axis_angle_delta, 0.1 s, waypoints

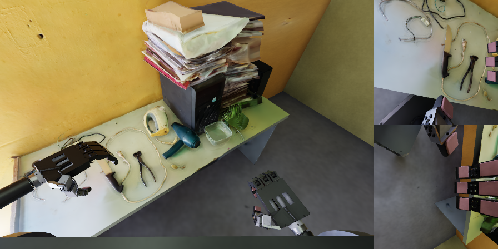R 363 -288 146, 30 78 -55, 89 -44 -14, 48, tips -26 91 161, -30 138 166, -36 162 144, -32 181 117. L 421 388 218, -16 -84 -52, -89 -10 44, 110, tips -33 -92 163, 36 -210 207, 30 -236 182, 31 -255 151. Base. Camera 110 -1 904, 67 0 -75, 0 -100 0

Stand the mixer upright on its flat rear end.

right position: 0.0 0.0 0.1; rotation: -0.01 -0.06 -1.00 0.5; gripper: 4.7; thumb: 0.0 0.0 0.0; index: 0.0 0.1 0.1; ring: 0.0 0.1 0.1
left position: 0.0 0.1 0.0; rotation: -0.04 -0.01 1.00 0.5; gripper: 11.0; thumb: 0.0 0.0 0.0; index: 0.1 0.0 0.0; middle: 0.1 0.0 0.0; ring: 0.0 0.0 0.0
base: 1.4 0.5 -1.0
